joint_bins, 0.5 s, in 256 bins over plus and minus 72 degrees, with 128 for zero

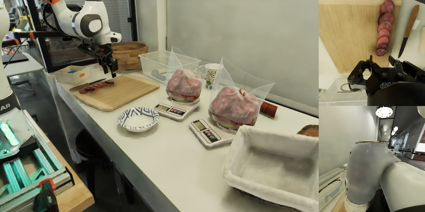R joints 31 24 -3 -133 9 166 14, 496 255 74, 12 10 -99, -8 99 9, 65. Camera 1 -667 416, 59 66 -47, 73 -68 -3

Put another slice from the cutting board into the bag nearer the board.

128 129 128 129 127 128 129 186
